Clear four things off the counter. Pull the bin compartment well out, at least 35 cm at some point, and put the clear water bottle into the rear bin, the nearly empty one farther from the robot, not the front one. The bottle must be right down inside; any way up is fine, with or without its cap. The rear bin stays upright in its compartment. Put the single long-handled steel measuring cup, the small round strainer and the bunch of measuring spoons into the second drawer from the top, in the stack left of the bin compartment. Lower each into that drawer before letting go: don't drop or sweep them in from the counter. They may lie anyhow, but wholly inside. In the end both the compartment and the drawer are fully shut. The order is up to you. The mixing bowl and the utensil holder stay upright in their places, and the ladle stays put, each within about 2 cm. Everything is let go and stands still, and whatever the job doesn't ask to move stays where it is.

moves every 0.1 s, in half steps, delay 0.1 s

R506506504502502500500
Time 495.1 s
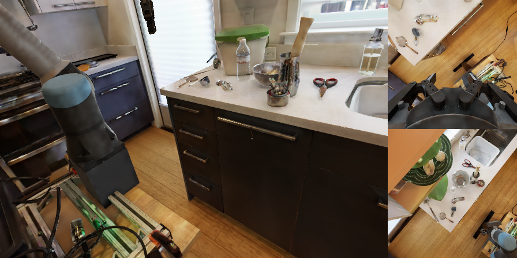C531 R463517450500600499512499401085

R526524511506504504500
R555550520510510508500
R585580525516514511500
R607606526523520513500
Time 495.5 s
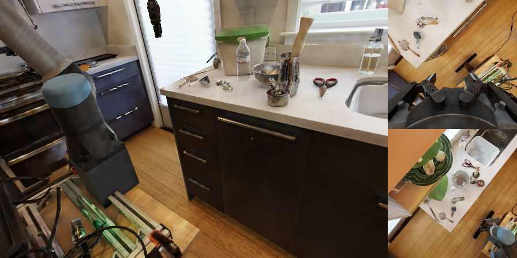C531 R469522452498600504508504400085

R625630519531522515500
R632648507535526517500
R636660490539528514500
R629664475541532512500
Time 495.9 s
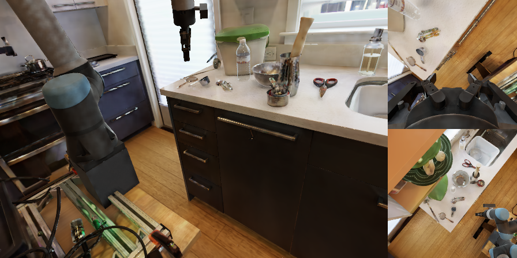C531 R493545456492597524493523403085

R619664461542534508500
R602660448544534506500
R586650438544534502500
R567634433542534498500
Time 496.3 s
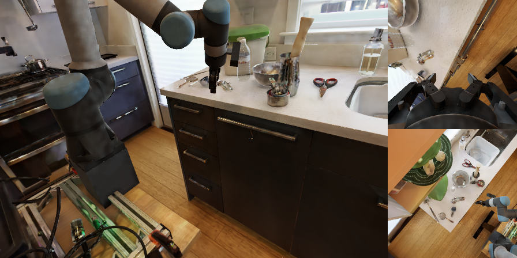C531 R515573448496586550472547416085

R547614434540534496500
R532596439536530495500
R520576445532526495500
R510558456524522495500
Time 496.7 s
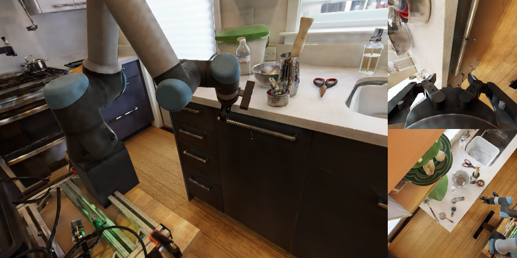C531 R524593437511571569460567438085

R503540466518518495500
R497524480512512498500
R496512492506504500500
R496504500
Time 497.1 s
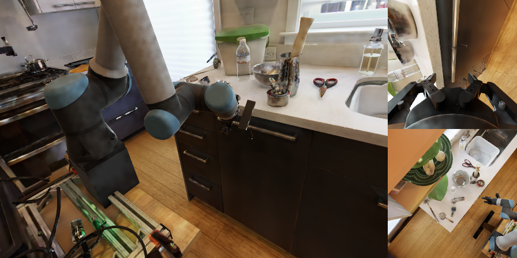C531 R526600431520563575456574449085

R496502500
R496502500
R496502502
hold
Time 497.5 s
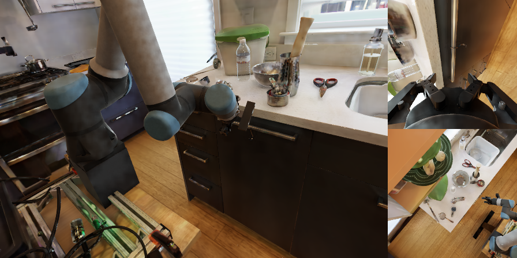C531 R525600431520563575456574449085

hold
R500510508500500500460
R503518516500500500460
R505524524500500500460
R507522524500500500460
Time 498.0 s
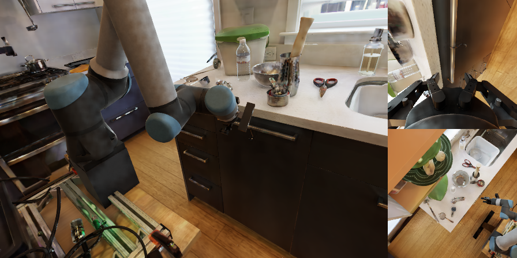C531 R526602432520563575456574449061

R505516518500500500474
R505516518500500500485
R505518520
R507524524
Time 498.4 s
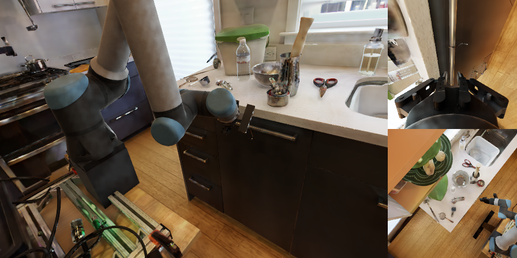C531 R526605436520563575456574449028

R507524524
R507518518
R505518518
R505518520
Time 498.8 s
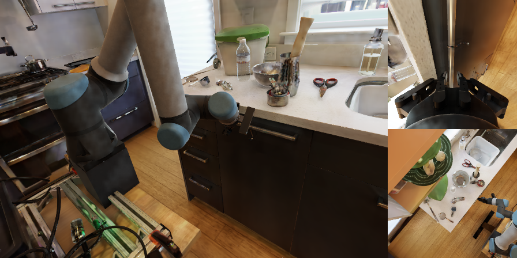C531 R528609439520563575456574449028

R503516518
R505512514
R502510512
R502510512
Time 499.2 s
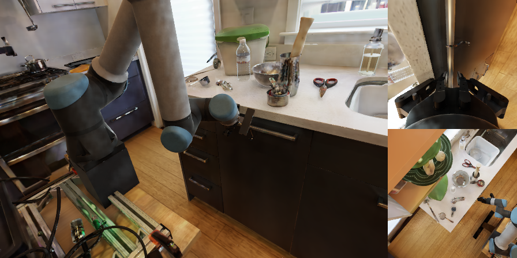C531 R528612442520563575456574449028

R502508510
R500504504
R498502500
R494500494
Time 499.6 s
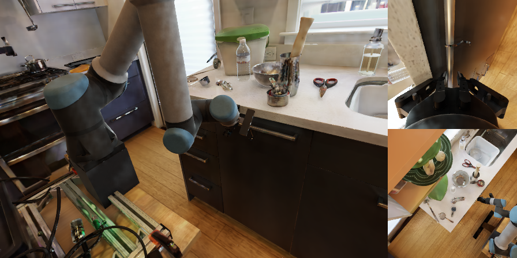C531 R528613443520563575456574449028

R494500492
R492500490
R492500488
R487500485
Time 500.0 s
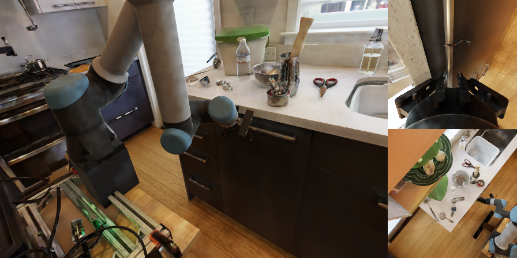C531 R527613442520563575456574449028

R483500481
R479500477
R479500475498500502500
R477500473
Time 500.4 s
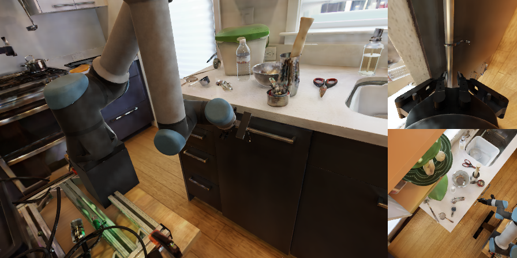C531 R524613439520563575456574449028

R477500473
R477500471498502502500
R477502473
R477502473
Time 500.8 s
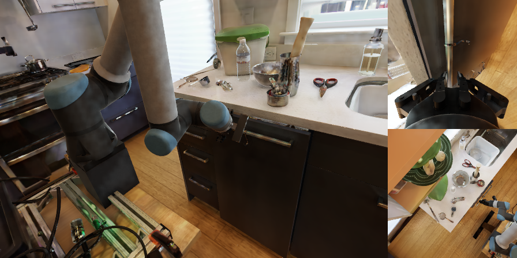C531 R520613434520564575455573449028

R483500479
R481500477498500502500
R481502477
R477502473
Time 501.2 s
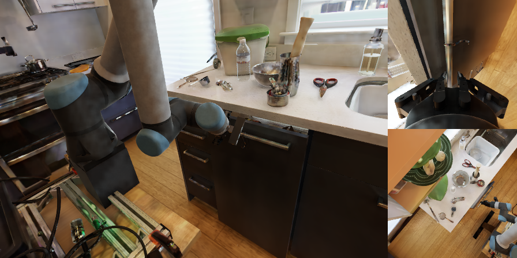C531 R517613431519564574455573449028

R477502473496500502500
R475502471
R477502471
R477502471
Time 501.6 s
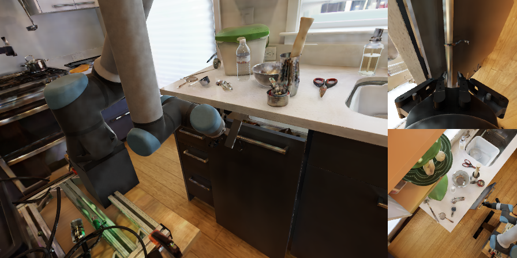C531 R513613426519565574454572448028

R481502477
R481502477
R481502477496500502500
R477500473
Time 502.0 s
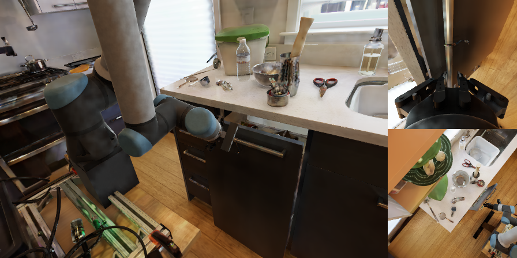C531 R510613422519565573454572448028

R477502471
R475502471
R477502471
R477502471498500502500
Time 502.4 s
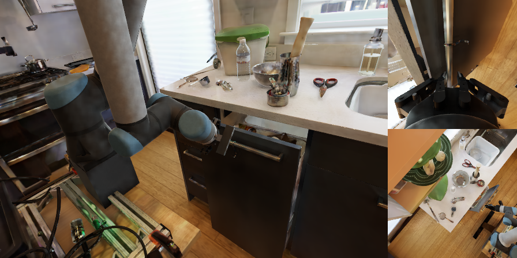C531 R506613418518566573454571447028

R481502477
R481502477
R481502477496500502500
R477500473
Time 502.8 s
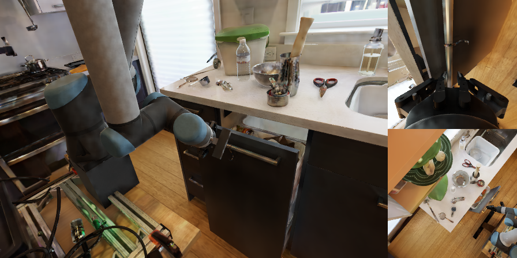C531 R502613414518566573453571447028

R477500471
R475502471
R477502471
R477502473496500502500
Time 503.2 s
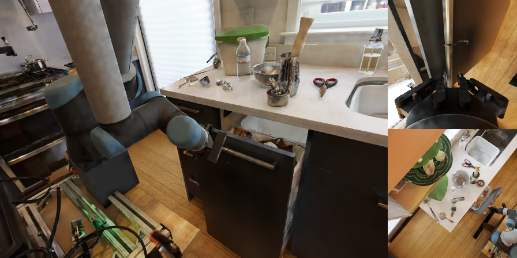C531 R498613409518567572453570447028

R481502477
R481502477
R479500475
R477500473
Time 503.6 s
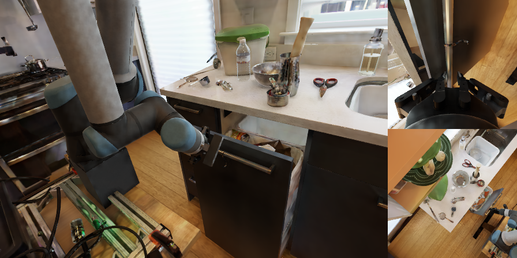C531 R495613406517568571452569446028

R477500473
R477502473498500502500
R477502471
R477502471
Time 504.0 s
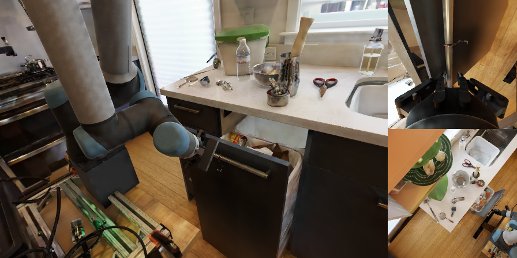C531 R491613401517568571452569446028

R481500477
R481502477496500502500
R481502477
R477502473
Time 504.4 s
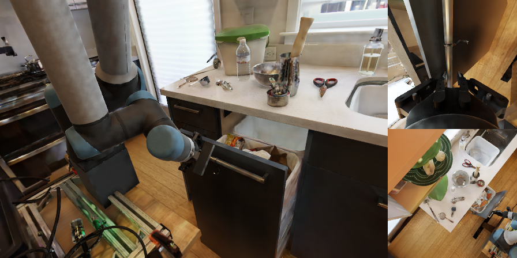C531 R488613397517569571451568445028

R475500471
R475502471
R475502471496498502500
R477504473
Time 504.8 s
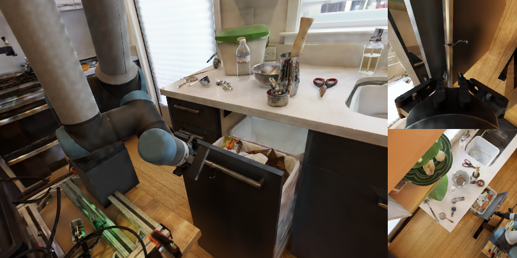C531 R484613393516569570451567445028

R481502477
R481504477
R479502477
R477502473498500502500
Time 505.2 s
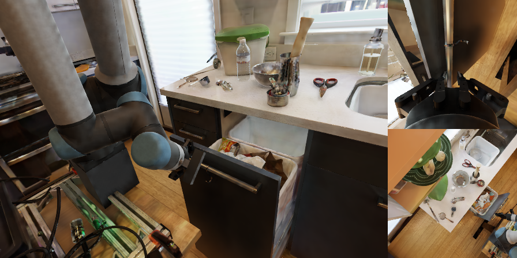C531 R480613389516570570451567444028

R475500471
R475500471
R475502471496500502500
R477502473
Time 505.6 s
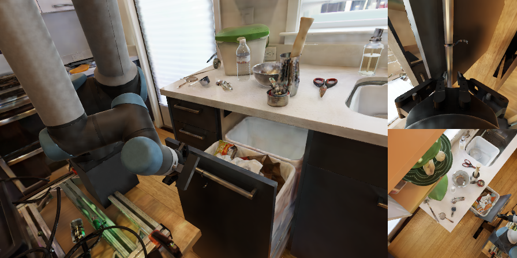C531 R476613385515570569450566444028

R481502477
R481500477
R481500475
R477500471
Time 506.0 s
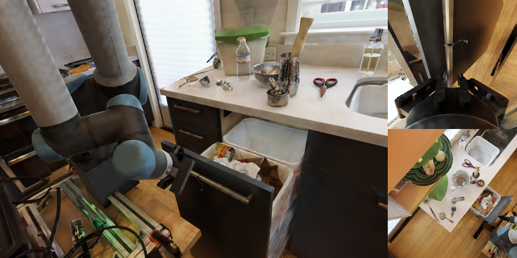C531 R473613381515571569450565443028

R477502469496500502500
R477502469
R477502469
R477500469
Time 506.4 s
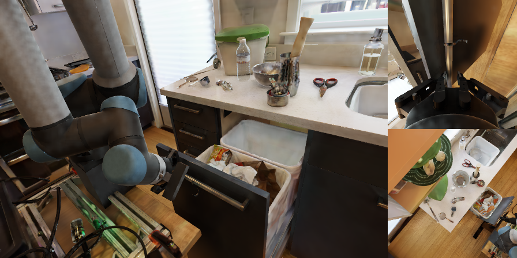C531 R469613377515572568449564443028

R481500475
R481502475498498502500
R481502473
R477502469496500502500
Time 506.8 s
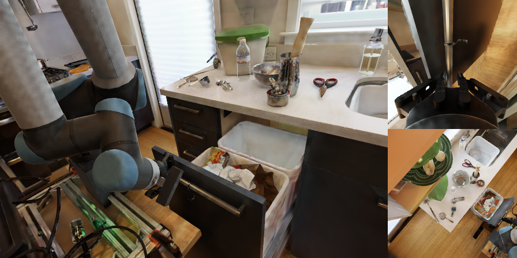C531 R466613373514572568449564443028

R477500467
R477500467
R477500467
R477502469496498502500
